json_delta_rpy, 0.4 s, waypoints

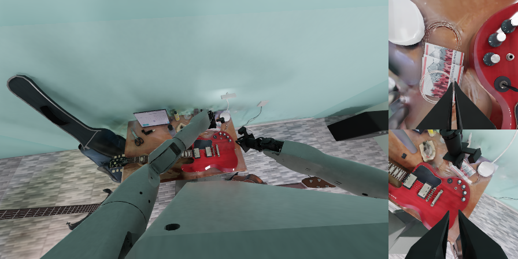R 358 -239 239, 41 32 -85, 61 -80 -1, 18. L 549 -130 53, 0 -34 -94, -100 -2 1, 4. Base. Head 0 66. Camera 161 64 919, 39 -3 -92, -4 -100 1

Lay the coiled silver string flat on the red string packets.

{"right": {"rotation": {"roll": -0.1, "pitch": 0.0, "yaw": 0.1}}, "left": {"position": {"x": 1.4, "y": 6.0, "z": -14.6}, "rotation": {"roll": 0.5, "pitch": 0.0, "yaw": 0.3}, "grip": 0.00}}
